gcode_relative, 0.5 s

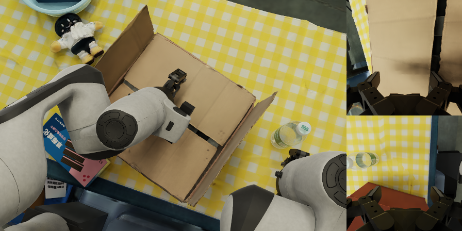R 337 -250 309, 0 -2 -100, -100 -1 0, 85. L 473 42 209, 50 -13 -86, -84 19 -51, 85. Camera 248 -42 1102, 19 7 -98, 35 -94 0

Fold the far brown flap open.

T2 G91 G1 X22.4 Y-5.7 Z38.7 A-0.1 B-0.6 C-0.1 S85.0
